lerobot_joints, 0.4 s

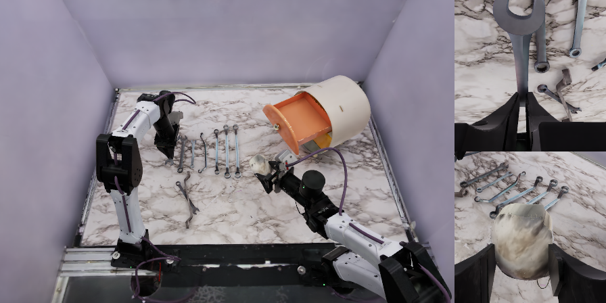R joints 33 63 20 36 -14 -8, 275 -76 162, 67 74 -11, 74 -66 9, 54. L joints -4 117 97 -69 4 -3, 359 265 75, 1 -6 -100, -3 -100 6, 10. Camera -150 -16 954, 52 7 -85, 9 -100 -3
{"right_j1.pos": 33.2, "right_j2.pos": 62.6, "right_j3.pos": 20.1, "right_j4.pos": 36.0, "right_j5.pos": -14.2, "right_j6.pos": -7.6, "right_grip.pos": 59, "left_j1.pos": -4.5, "left_j2.pos": 117.1, "left_j3.pos": 97.1, "left_j4.pos": -68.8, "left_j5.pos": 4.1, "left_j6.pos": -3.0, "left_grip.pos": 11}

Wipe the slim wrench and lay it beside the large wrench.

{"right_j1.pos": 31.9, "right_j2.pos": 62.8, "right_j3.pos": 22.4, "right_j4.pos": 25.7, "right_j5.pos": -17.7, "right_j6.pos": -5.9, "right_grip.pos": 54, "left_j1.pos": -2.3, "left_j2.pos": 124.3, "left_j3.pos": 96.2, "left_j4.pos": -60.7, "left_j5.pos": 1.1, "left_j6.pos": -9.3, "left_grip.pos": 0}
